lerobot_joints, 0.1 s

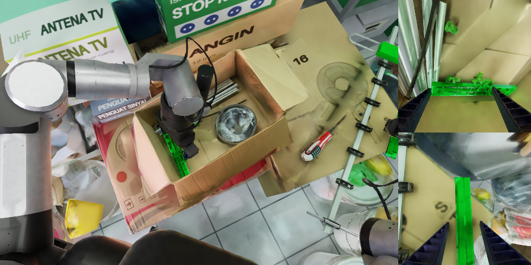R joints -73 -51 41 -26 -60 60 -93, 590 -504 17, 45 -23 -86, -14 -97 18, 53. L joints 79 170 81 -89 114 75 66, 331 131 2, -23 1 -97, -50 -86 12, 103. Camera 180 -1 764, 27 10 -96, 33 -94 0
{"right_j1.pos": -73.5, "right_j2.pos": -50.5, "right_j3.pos": 41.1, "right_j4.pos": -25.6, "right_j5.pos": -60.4, "right_j6.pos": 60.5, "right_j7.pos": -92.8, "right_grip.pos": 51, "left_j1.pos": 78.9, "left_j2.pos": 170.1, "left_j3.pos": 81.0, "left_j4.pos": -88.7, "left_j5.pos": 114.2, "left_j6.pos": 74.7, "left_j7.pos": 66.4, "left_grip.pos": 100}

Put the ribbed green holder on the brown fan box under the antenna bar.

{"right_j1.pos": -70.6, "right_j2.pos": -55.0, "right_j3.pos": 41.1, "right_j4.pos": -36.0, "right_j5.pos": -60.4, "right_j6.pos": 63.8, "right_j7.pos": -87.6, "right_grip.pos": 51, "left_j1.pos": 79.1, "left_j2.pos": 169.9, "left_j3.pos": 81.0, "left_j4.pos": -88.4, "left_j5.pos": 114.3, "left_j6.pos": 74.7, "left_j7.pos": 67.0, "left_grip.pos": 100}
